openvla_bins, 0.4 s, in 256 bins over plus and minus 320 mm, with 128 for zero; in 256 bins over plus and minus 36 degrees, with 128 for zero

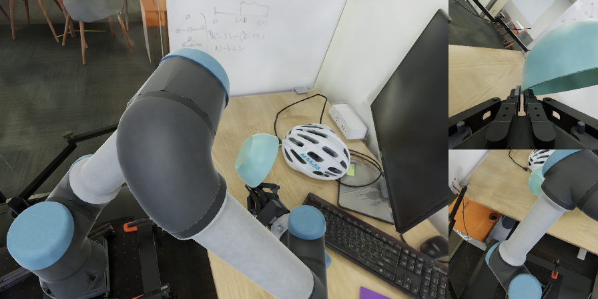R 84 111 814, -46 -56 69, 59 -77 -23, 4. Camera 740, 8 -68 -73

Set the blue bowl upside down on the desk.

120 124 132 103 81 187 0
